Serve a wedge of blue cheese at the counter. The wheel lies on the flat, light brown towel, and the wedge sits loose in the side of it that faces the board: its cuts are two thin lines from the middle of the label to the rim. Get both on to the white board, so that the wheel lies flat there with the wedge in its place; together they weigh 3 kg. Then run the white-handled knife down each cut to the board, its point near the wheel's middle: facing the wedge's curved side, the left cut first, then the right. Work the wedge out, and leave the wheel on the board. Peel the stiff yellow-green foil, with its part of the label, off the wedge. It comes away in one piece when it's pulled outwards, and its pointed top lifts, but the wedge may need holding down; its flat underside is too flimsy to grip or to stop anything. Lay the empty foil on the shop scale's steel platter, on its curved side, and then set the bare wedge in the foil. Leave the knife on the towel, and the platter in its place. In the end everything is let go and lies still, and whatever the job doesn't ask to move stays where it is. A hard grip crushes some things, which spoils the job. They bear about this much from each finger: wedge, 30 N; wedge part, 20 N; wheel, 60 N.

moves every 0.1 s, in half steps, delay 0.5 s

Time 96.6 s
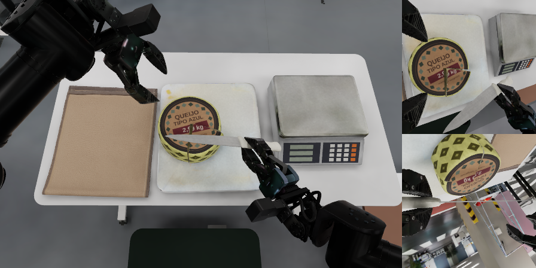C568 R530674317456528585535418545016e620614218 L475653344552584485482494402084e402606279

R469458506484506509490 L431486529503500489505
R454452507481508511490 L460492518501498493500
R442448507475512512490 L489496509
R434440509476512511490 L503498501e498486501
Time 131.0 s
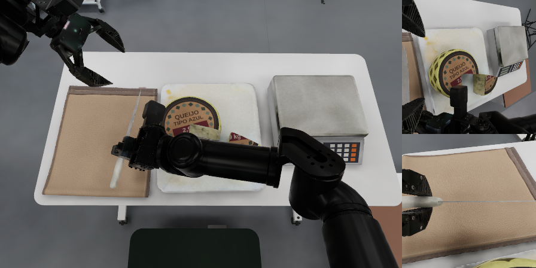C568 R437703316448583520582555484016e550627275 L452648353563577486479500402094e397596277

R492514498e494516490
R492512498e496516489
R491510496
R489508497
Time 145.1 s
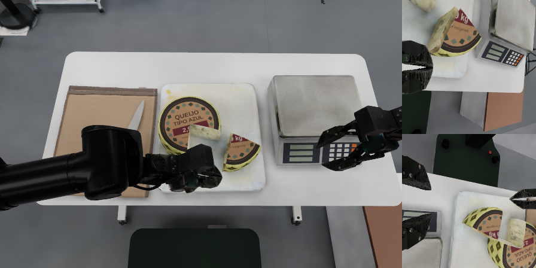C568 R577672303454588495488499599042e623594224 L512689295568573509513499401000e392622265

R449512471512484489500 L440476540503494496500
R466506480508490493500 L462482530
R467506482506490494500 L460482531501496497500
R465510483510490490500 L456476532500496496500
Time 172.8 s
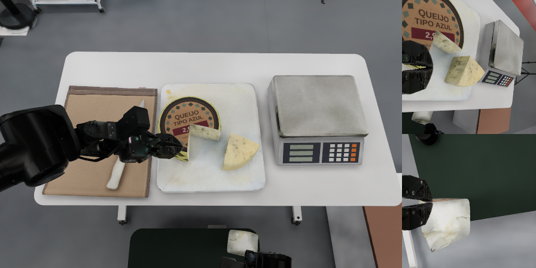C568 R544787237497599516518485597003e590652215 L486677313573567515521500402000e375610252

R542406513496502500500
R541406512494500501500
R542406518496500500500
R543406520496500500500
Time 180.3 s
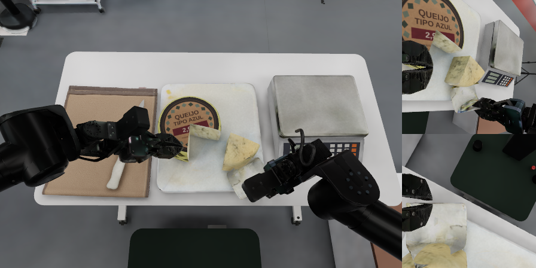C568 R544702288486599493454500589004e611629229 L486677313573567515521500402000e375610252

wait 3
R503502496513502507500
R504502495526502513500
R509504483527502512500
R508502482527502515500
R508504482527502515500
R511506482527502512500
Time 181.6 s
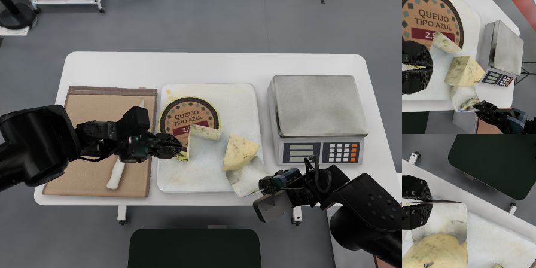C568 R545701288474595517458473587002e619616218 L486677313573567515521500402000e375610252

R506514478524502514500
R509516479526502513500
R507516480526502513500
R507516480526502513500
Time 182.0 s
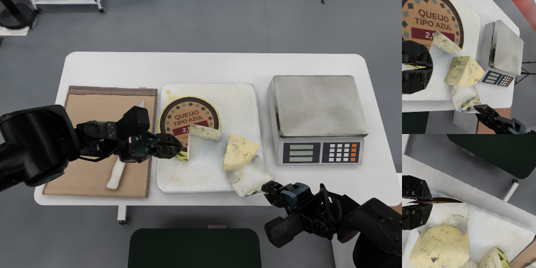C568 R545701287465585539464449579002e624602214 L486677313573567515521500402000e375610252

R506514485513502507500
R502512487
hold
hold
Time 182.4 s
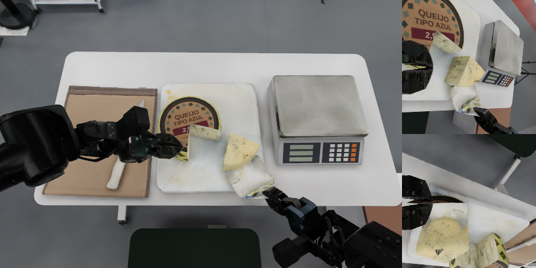C568 R546702286456570556472430566002e624596213 L486677313573567515521500402000e375610252

hold
R518482492
R537466484
R552458491
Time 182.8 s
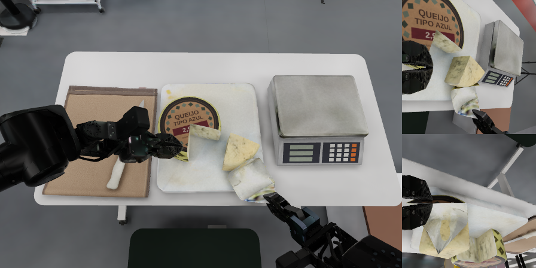C568 R547704284454564562476424560002e624598211 L486677313573567515521500402000e375610252

R556458501
R559454511
R539472508
R538472515
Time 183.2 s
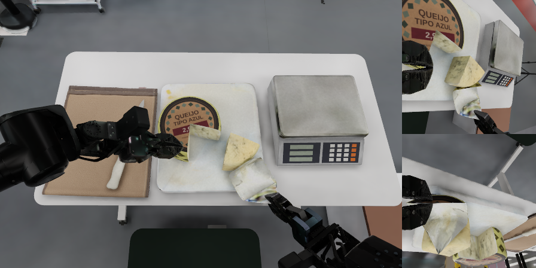C568 R549701283454563563477423560002e624593213 L486677313573567515521500402000e375610252

R546462520
R560454530
R539472520
R535472526
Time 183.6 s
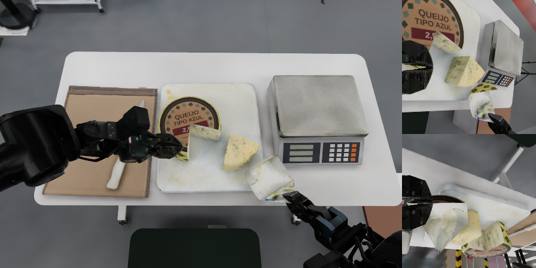C568 R559693283454563562476424560002e623576217 L486677313573567515521500402000e375610252

R541462532
R555454545
R534472529
R531478535502506499500
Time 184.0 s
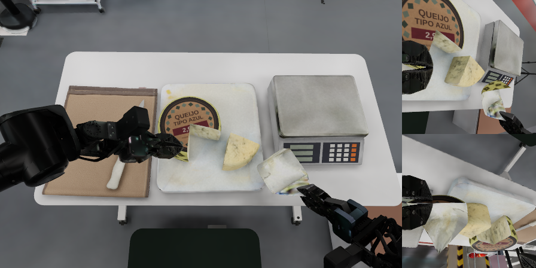C568 R567686286454564562476424560002e621566219 L486677313573567515521500402000e375610252

R535474547500512500500
R537472550502510499500e492484507
R529480557502516499500e498496508
R527492565499526498500
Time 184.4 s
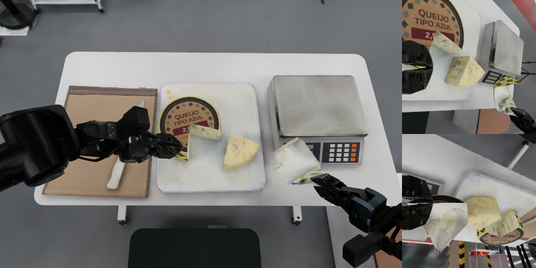C568 R575680292454564562476424560002e618560218 L486677313573567515521500402000e375610252

R512494542500516500500
R502494536501514502500 L531504501501504502500
R509500545500520500500 L559506504499506503500
R506498556501522502500 L577506503499508503500
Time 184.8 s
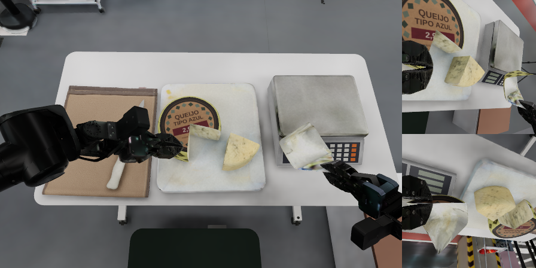C568 R581675301459564565481424562002e618558219 L486677313573567515521500402000e375610252

R501498534501514502500 L546504504
R501498534502514499500 L545504502499504503500
R507502544500522500500 L557508507500506504500
R502498554501524502500 L577504503499508503500
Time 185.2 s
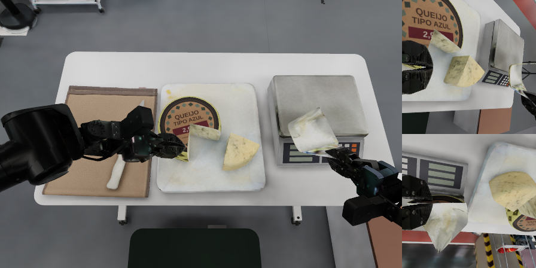C568 R585675310470565570490425565002e619561219 L489677313572568514519500402000e377611254

R499496535501512502500 L544504505
R500498532501512502500 L545504502499504503500
R510506543498520501500 L558510506500506504500
R506504552501524502500 L577506503499508503500e571522536
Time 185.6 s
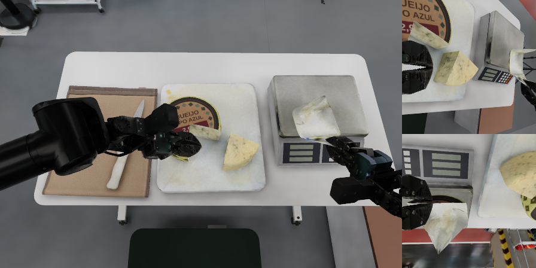C568 R588676318481565573499425566002e621567219 L500678314571569511516500401000e385615263

R501498534503514501500 L543504503e543518520
R495508516502506503500 L542506502499504503500
R501518513501504502500 L547512506500504504500
R503524510499506503500 L554506502499506503500
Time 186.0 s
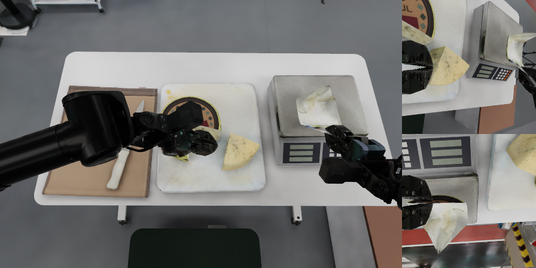C568 R589677326490566575507426567002e623577219 L512680315570571508512500401000e395617270

R503518510501506502500 L540508503500504504500
R502508508 L521506504
R502514503 L513512502500502504500
R504518503 L508520502499500507500
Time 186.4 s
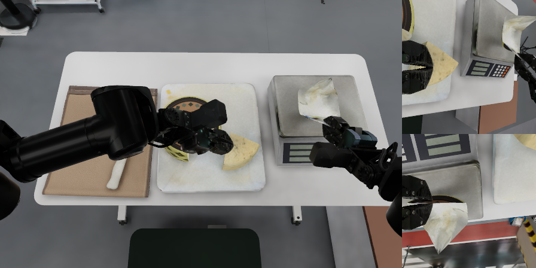C568 R589678332496565576513425565002e624594216 L523681315569572506508500400000e405620275

R500520500 L510518497499500507500
R500516500 L508516498499500507500
R500512500 L507514501
R500514500 L507514501500502504500
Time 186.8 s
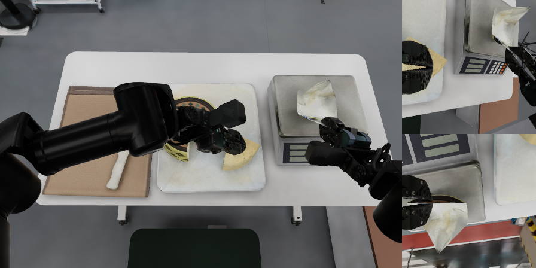C568 R590682333498565576515425565002e623604214 L530682315567574504506500400000e413620279

R499514503 L505514502501502506500
R501512502 L506512499
R501504502 L503506501
hold
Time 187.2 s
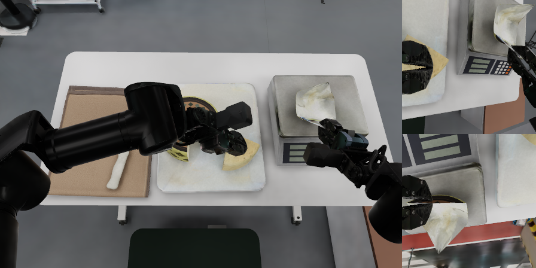C568 R590685333498565576515425565002e622608214 L531686315564577503506500400000e417620280

hold
hold
hold
hold
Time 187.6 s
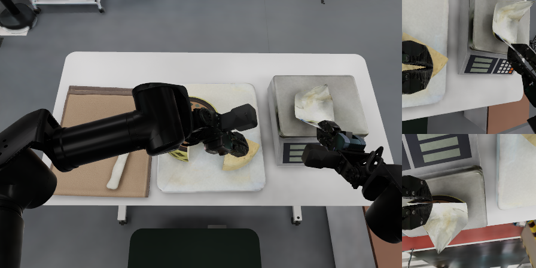C568 R590688333498565576516425565002e622610214 L533688315562578503505500400000e420620281

hold
R500500500500500500511
R500500500500500500511
R500500500500500500508
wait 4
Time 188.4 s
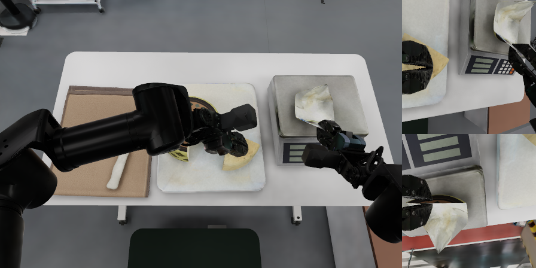C568 R590688334498565576515425565007e622610214 L532688315562579503505500400000e420620281

R500500500500500500512
R500500500500500500512
R500500500500500500509
hold
hold
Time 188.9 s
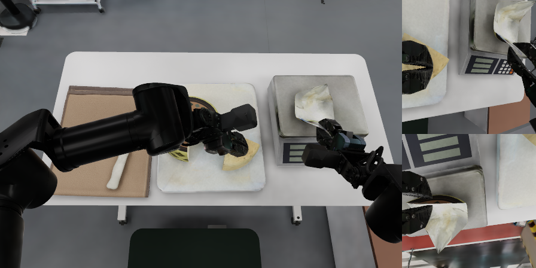C568 R590688334498565576515425565012e622610214 L532688315562579503505500400000e420620281

hold
hold
R501484481
R499468462
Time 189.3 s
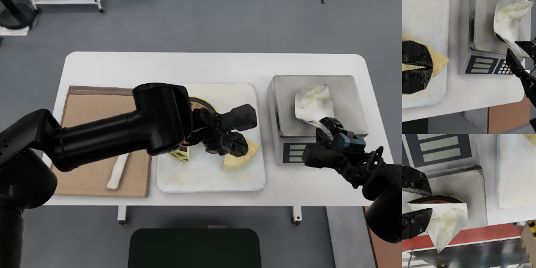C568 R590688334498565576515425565023e622609214 L532688315562579503505500400000e420620281

R502456451496498497507
R503456443492496498507
R505456451491496496505
R511468466484496500511
R507474484480494505510
R517474497478494505516
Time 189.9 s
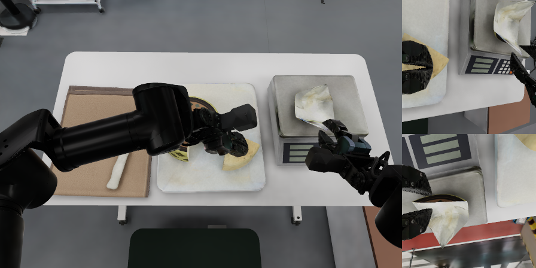C568 R590683329498565576518425564024e623597215 L532688315562579503505500400000e420620281

R516478500474494507512
R520478503472494507517
R517474506473494508513
R517474506473494508518
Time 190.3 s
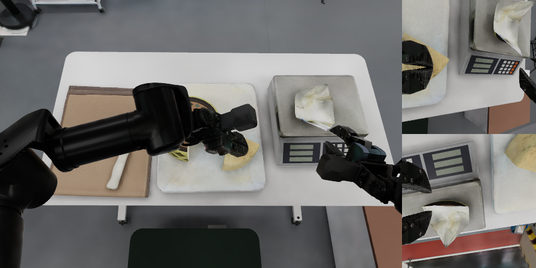C568 R590676320495572569517433572034e621569221 L532688315562579503505500400000e420620281

R516478505470492508512
R516480505470492508517
R516480505471494509512
R514484504473496508518 L498506497
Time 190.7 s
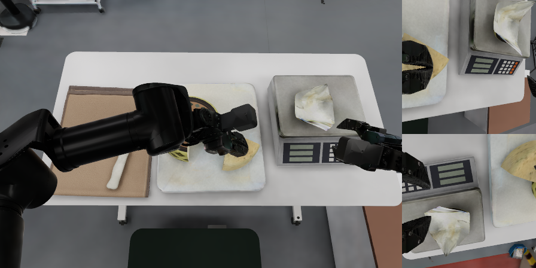C568 R592673318486584552516450585052e619562222 L532688315562579503505500400000e420620281

R512486505479496507513 L494512494
R508490502482496505508 L491516491
R508492502482496505513 L492516490
R507492501482496505510 L493514492
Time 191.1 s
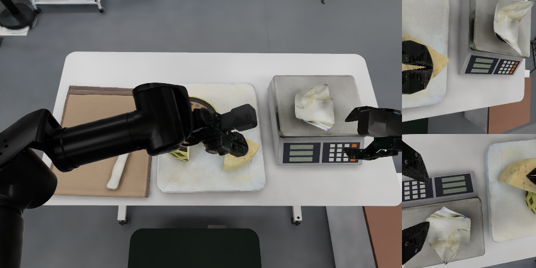C568 R595669318478593530514472595070e618561226 L532688315562579503505500400000e420620281

R507492501481496504508 L493512492
R505494502486496503500 L493512492
R502498503494498501500 L493512492
L493510492
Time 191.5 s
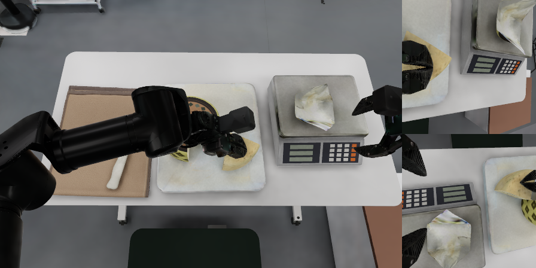C568 R597666318472595514512489599086e616563233 L531690314562579503505500400000e419621280

L494510494
L494510494
L494508494
L494508494
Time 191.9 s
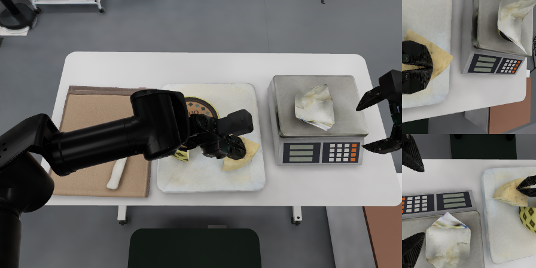C568 R598664318469595503509499600095e614563239 L531691314563578504505501400000e418622279

L494508494
L495508496
L495508496
L495506496
L495506496
L495506496
L496506497
L496506497
L496506497
L496506497
L496506497
L496506497
L496506497
L497512490
L497518483
L496520481
L497518479503500505500
L498516476509500511500
L498516476506500510500
L498516476508502510500
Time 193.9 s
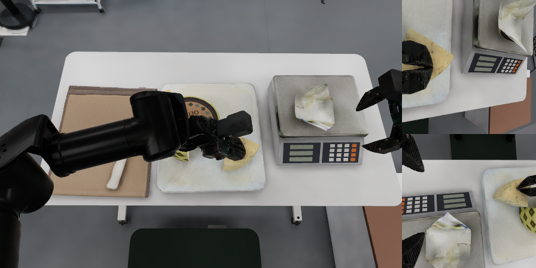C568 R598664318469595503509500600095e614563240 L531692313563578504505502400000e418622279

L497516474510502510500
L500516470511502512500
L497516474505502509500
L495516480
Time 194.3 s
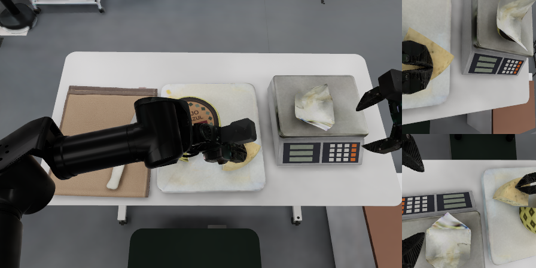C568 R598664318469595503509500600095e614563240 L532692312561579510506508400000e418623279

L492516486
L491516489
L491516489
L491516489
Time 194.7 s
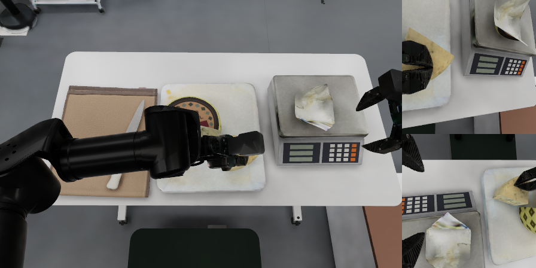C568 R598664318469595503509500600095e614563240 L533692310557581517505518402000e421623279

L491516489
L491516489
L491516489
L491516489
L491516489
L491516489
L491516489
L496518481507500508500
L501518472517500514500
L505520460520502516500
L508522457520502516500
L510526456512502514500
L508526457506502510500
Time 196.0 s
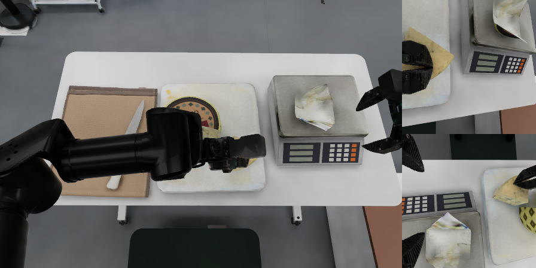C568 R598664318469595503509500600095e614563240 L533692310556581519505520402000e422624279

L506526465501500506500
L506528465e518504499
L506528469e517498502
L507522484
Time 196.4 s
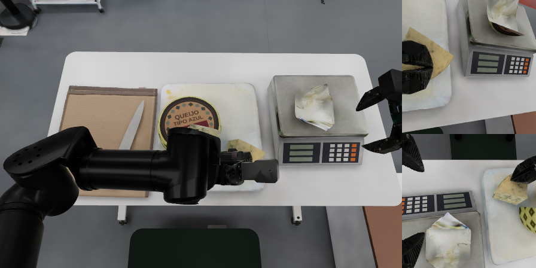C568 R598664318469595503509500600095e614563240 L536692306549581533503536407000e429628278

L516510489
L526508476
L526514476
L524518477e520502498
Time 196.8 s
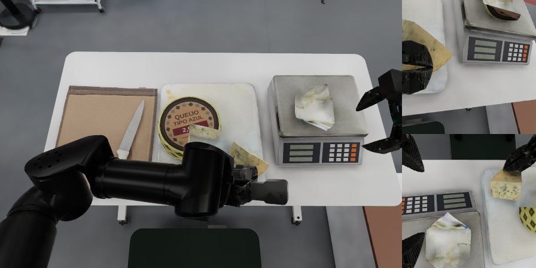C568 R598664318469595503509500600095e614563240 L539697296547582533501537407000e434631277

L517510486e513492507
L514506497
L515504498
L515506494
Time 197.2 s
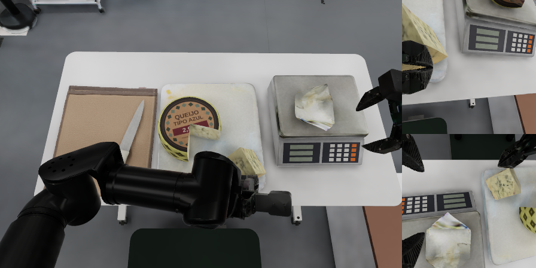C568 R598664318469595503509500600095e614563240 L541702291545583533501537407000e438634275

L515504494
L513500499
L513496499e508490507
L515496498e510490506
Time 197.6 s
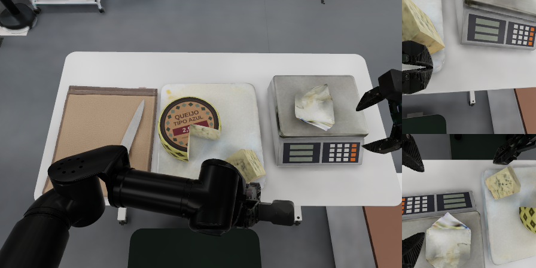C568 R598664318469595503509500600095e614563240 L543706287545583533501537407000e440635274

L514494501
L515494498
L513494499
L511492503
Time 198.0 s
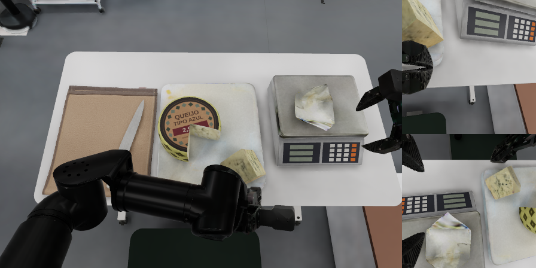C568 R598664318469595503509500600095e614563240 L543709285545583533500537407000e441636273

L511490508
L511488508
L511488508
L508490507
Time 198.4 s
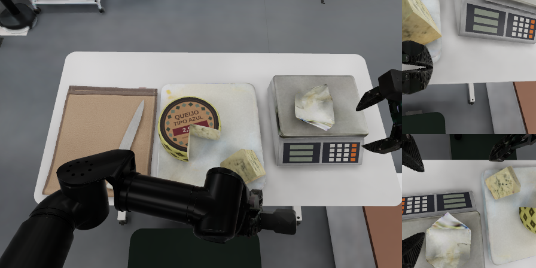C568 R598664318469595503509500600095e614563240 L544710283545583533500537407000e443636273

L505494504
L502496503
hold
hold
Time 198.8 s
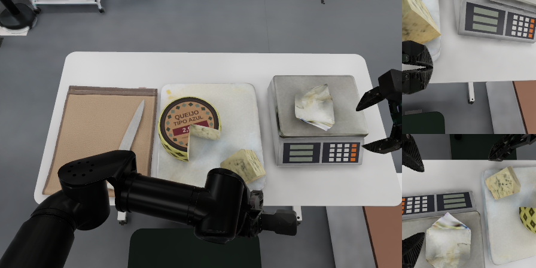C568 R598664318469595503509500600095e614563240 L545710283545583533501537407000e443636273

hold
hold
L488474491
L476448481
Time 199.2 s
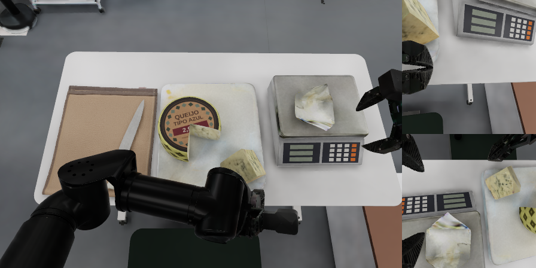C568 R598664318469595503509500600095e614563240 L546709284546582534501537407000e443636273

L474434478
L485460485
L485462485e489476518
L470452480e485470522
L469436490
L461442499498498497514
L454450507495496491509e438464521
